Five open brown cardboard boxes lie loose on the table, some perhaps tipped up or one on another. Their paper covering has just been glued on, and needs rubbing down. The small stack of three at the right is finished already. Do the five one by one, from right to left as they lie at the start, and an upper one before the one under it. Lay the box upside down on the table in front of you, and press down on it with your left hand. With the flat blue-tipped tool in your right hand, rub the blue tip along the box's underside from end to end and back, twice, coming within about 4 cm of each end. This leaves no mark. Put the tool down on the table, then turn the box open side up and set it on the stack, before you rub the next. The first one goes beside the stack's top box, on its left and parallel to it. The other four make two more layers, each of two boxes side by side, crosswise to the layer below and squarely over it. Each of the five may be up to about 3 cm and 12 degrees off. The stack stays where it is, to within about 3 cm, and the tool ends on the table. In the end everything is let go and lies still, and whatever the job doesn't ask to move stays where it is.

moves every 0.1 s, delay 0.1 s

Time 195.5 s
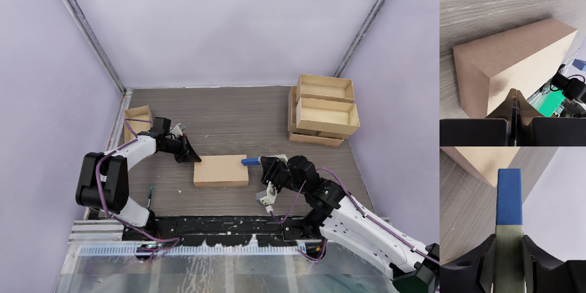C560 R535679338436556552447418522030 L476697353573567514565426517000

hold
R501502495497509502490 L500504500
R503503491495517504490 L500508501501500500500
R498504490497513505490 L500510502
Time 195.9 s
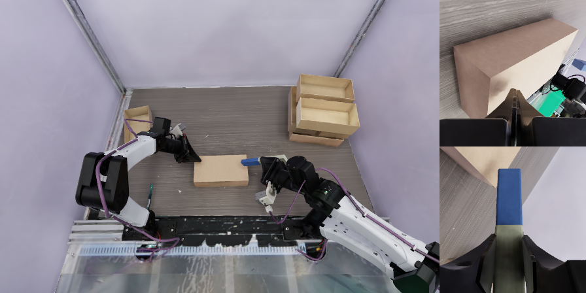C560 R534679337437557553447419523030 L476697352572568513566426517000

R498506496499507505490 L500510504
R503510503500505504490 L501508506503500499500
R503511505500504503490 L500510506503500500500
R504510503501502503490 L500511505
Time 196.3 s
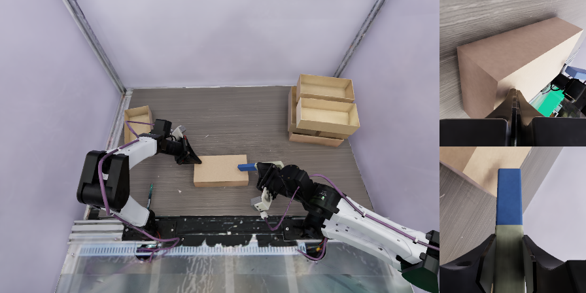C560 R532682334437556553449418526030 L476699352573567512565426518000

R505509501501500503490 L499513503
R509507503501501503490 L497512502
R512507503501503502490 L496510501500500503500
R500500508501507503490 L496510500500499503500
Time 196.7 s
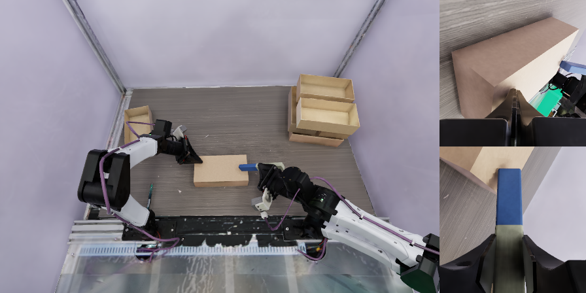C560 R534685335436554555452416526031 L477699352575565513563424517000

R487493511501511505490 L496510500500500504500
R460492510499510502490 L496510500500500504500
R438491508497509501490 L496511500500499504500
R422493505495507497490 L496511500500499504500
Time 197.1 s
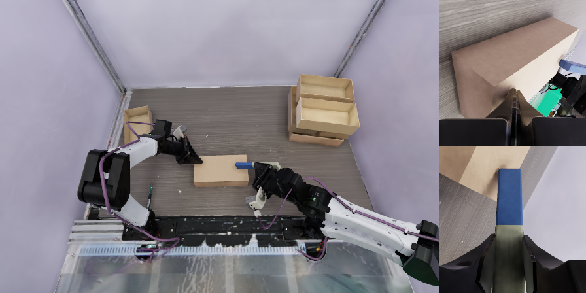C560 R527685336438554558452416526031 L477699352575565513563424517000

R417496503495506495490 L496511501500499504500
R424501500495505493490 L496510500499500504500
R433508496493504489490 L496510500499500504500
R453509496494503490490 L496510500499500504500
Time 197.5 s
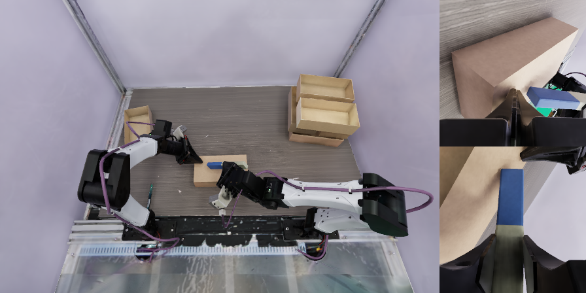C560 R498684338442559556446421529031 L477699352575564513562424517000

R469510496494502491490 L496510500500500504500
R488510496495501493490 L496510500500499504500
R494510495495498495490 L496510500499499504500
R509513494496496497490 L495510500500499504500
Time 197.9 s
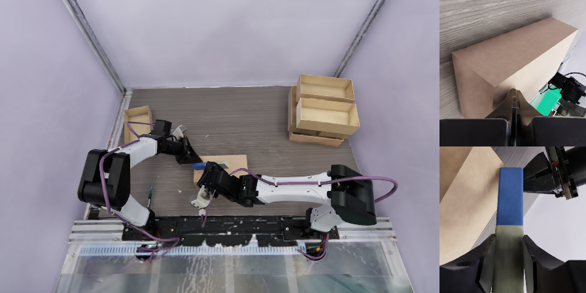C560 R485684338445562556444423530031 L477699352576564513562423517000

R520515493497494498490 L495510500499499504500
R546519492497493499490 L496510500499499504500
R570521490496493498490 L496510500499500504500
R594527488495494495490 L496510500499500504500
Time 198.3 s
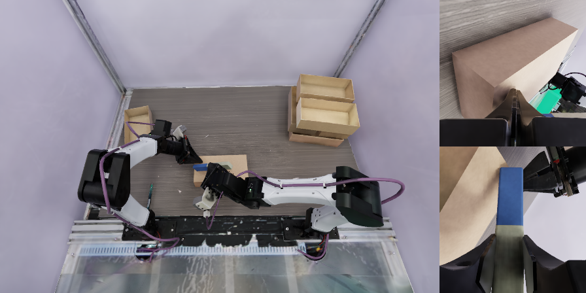C560 R490685336439558554447420527031 L477699352576564513562423517000

R605533487494495491490 L496510500499499504500
R600532488494496492490 L496510500500499504500
R593532488494496493490 L496510500500499505500
R571528490494498493490 L495510500500499504500
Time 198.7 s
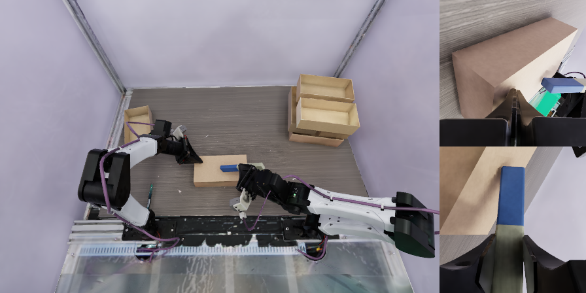C560 R519686335436554554451417525031 L477699352576564513562423517000

R552524491494498494490 L495510500500499504500
R528516494495499495490 L495510500500499505500
R515511497496500497490 L496510500500499505500
R499501502498505500490 L496510500500499504500
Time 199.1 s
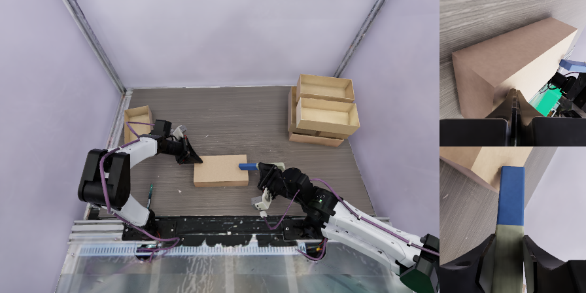C560 R534686336437552557453415525031 L477699352576564513562423517000

R486492508499509503490 L495510500500499504500
R459491507498509502490 L495510500500499505500
R438490507496508500490 L496510500500499505500
R421492504495507497490 L496510500500499505500
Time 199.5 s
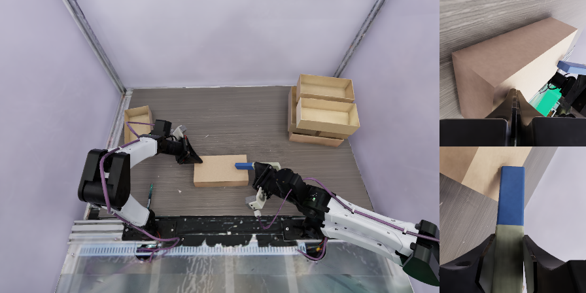C560 R527686336438553558452416526031 L477699352576564513562423517000

R417496502495506495490 L495510500500499505500
R424501500495505492490 L495510500500499505500
R434509496493504489490 L495510500500499505500
R454511496493503489490 L495510500500499504500
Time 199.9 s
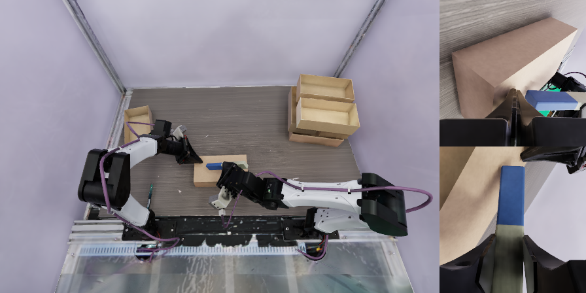C560 R498685338442559556447420529031 L477699352576564513562423517000

R470512496494502490490 L495510500500499505500
R488512495495500492490 L495510500500499505500
R497512495495499493490 L496510500500499505500
R511513493496496496490 L495510500500499505500
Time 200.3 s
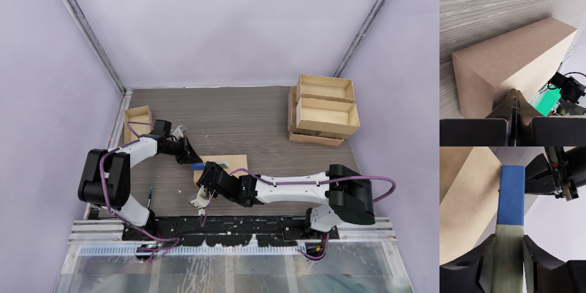C560 R485684338444561556445422530031 L477699352576564513562423517000

R521514492496494497490 L495510500500499504500
R548517490497493498490 L495510500500499505500
R572519489497493498490 L495510500500499505500
R595526488495494494490 L496510500500499505500
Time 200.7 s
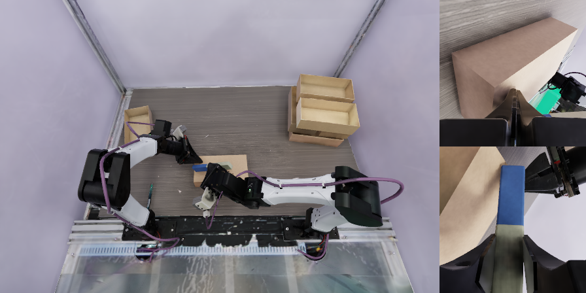C560 R490685336440559554447420527031 L477699352576564513562423517000

R605533488494495491490 L495510500500499504500
R599532489494495492490 L495510500500499504500
R593532488494496493490 L495510500500499505500
R572528490495497493490 L496510500500499505500
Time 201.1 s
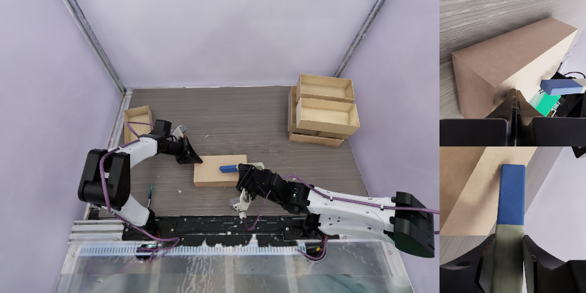C560 R519686335436554554451416526031 L477699352576564513562423517000

R552524491495498494490 L496510500500499505500
R527519491494498495490 L495510500500499505500
R514516492494498495490 L495510500500499505500
R509510492494500495490 L495510500499499505500
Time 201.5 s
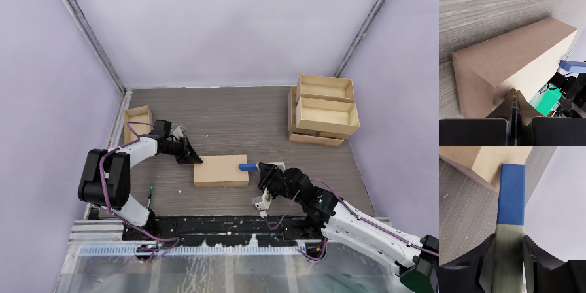C560 R534686336436552557454415525031 L477699352576564513562423517000

R509504494494501495490 L495510499499499505500
R509496494493501495490 L495507499499499505500
R508488495494501495490 L495504498498499505500
R507478496495501497490 L495498497498499505500
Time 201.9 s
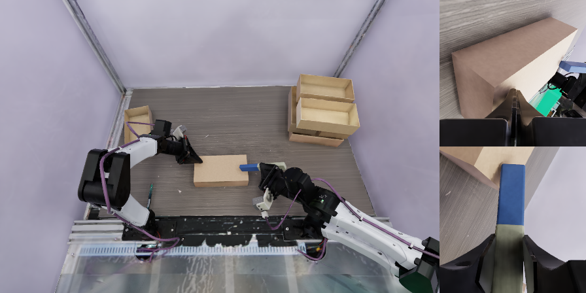C560 R535686335437554556452416526031 L477699352576564513562423517000

R504469497497501498490 L495492497498499505500
R503467498498501500490 L495487499499499505500
R502469499 L495482500500499504500
R503481499 L497480501502500503500
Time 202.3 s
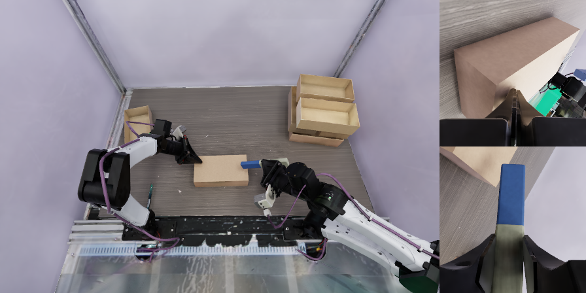C560 R535677335437554556451417527031 L476699352574566512564425519000

R503488499497501499490 L498479503504500501500
R503494499 L500479505505501500500
R503495499 L501479507506501499500
R503494499 L502479507506501498500
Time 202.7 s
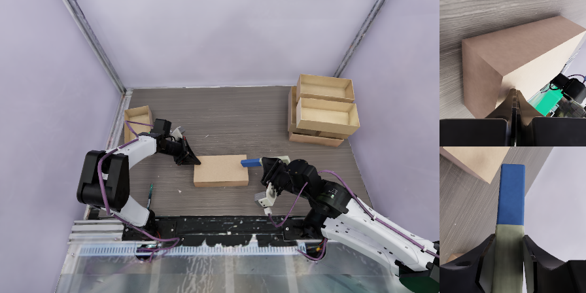C560 R536674335438555555451417527031 L475699351571569510566429523000

R502493499 L503479508507502498500
R502493499 L503479508507502498500
R501493499 L503479508507502498500
R501497499 L503480508507501497500
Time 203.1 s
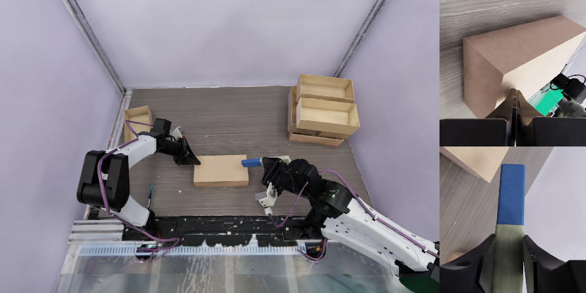C560 R536673335438556555450418528031 L475698351571570510567429523000

L503484506506501497500
L503491503503501498500
L503497501
L502500500
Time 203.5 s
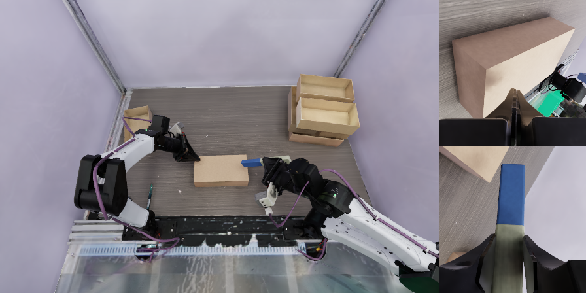C560 R536673335438556555451418529031 L475694353571569514566427518000

L502501499
L502501499
L502501499
hold
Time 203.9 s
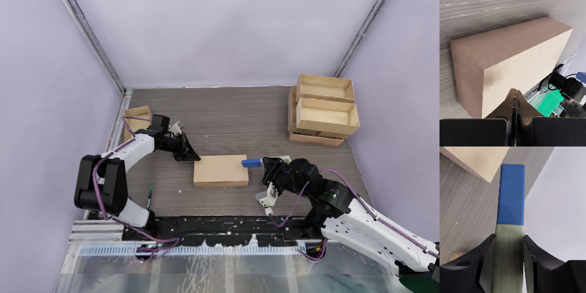C560 R536673335438556555451418529031 L475694353572568514566427517000

hold
L500502500
L500502500
L500502500
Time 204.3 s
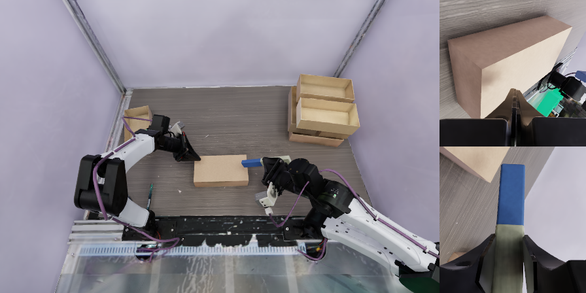C560 R536673335438556555451418529031 L476693353572568513565426517000

L500502501
hold
hold
hold
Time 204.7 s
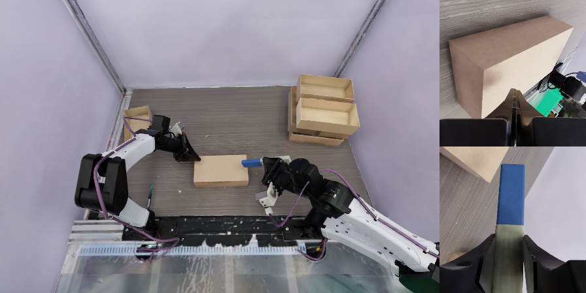C560 R536673335438556555451418529031 L476694352572568513566427518000

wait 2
R490493506496498507490 L498500498499498500500
R480485512491496513490 L496500496496496500500
R473485530480499520490 L493501493494493501500
R468486544471501524490 L490502490491491501500
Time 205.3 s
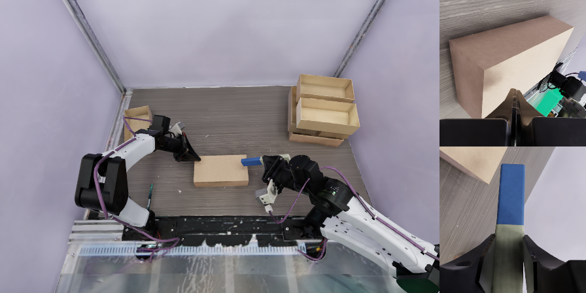C560 R535672337436556552455417534031 L476694352572568513566427518000

R468498550463503527490 L485502487489489502500
R470507548459504529490 L480503483487486502500
R472517537456504532490 L478503481486485503500
R475522530454505533490 L478504479485484503500
